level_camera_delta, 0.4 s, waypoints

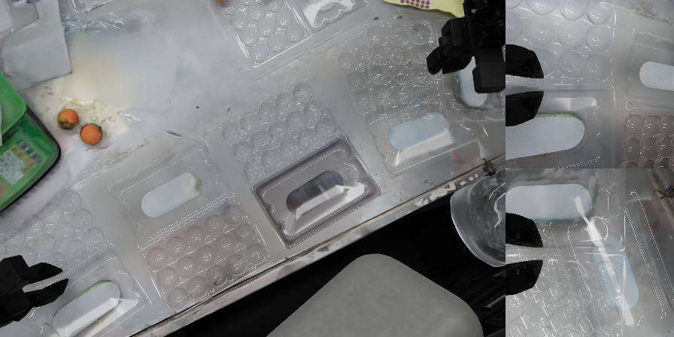R 394 958 408, 1 100 -3, -100 0 -4, 16. L -383 987 -18, 37 90 25, 58 -1 -81, 16. Camera 1025, 0 98 20, 100 0 0

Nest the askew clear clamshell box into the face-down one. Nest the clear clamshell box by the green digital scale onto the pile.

R478483490500539501484 L507469507501500500484
